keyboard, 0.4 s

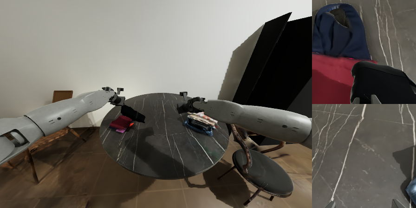R 172 354 584, -18 58 80, 98 -1 22, 42. L -275 367 685, 12 72 68, 99 0 -17, 9. Base. Camera 608, 0 47 88, 100 1 0

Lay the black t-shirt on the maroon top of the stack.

R> z2 L> a38 f11 w11 i1 x9
